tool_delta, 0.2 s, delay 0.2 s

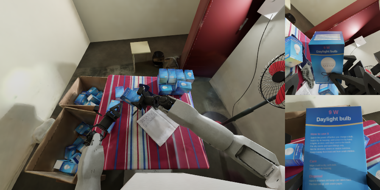R -49 610 363, -83 42 37, 41 0 91, 65. L -143 586 298, 48 3 88, 45 -87 -21, 89. Base. Head 0 57. Camera 830, 0 84 54, 100 0 0

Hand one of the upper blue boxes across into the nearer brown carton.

R500500500500500500497 L495489540500499500499 B500500500
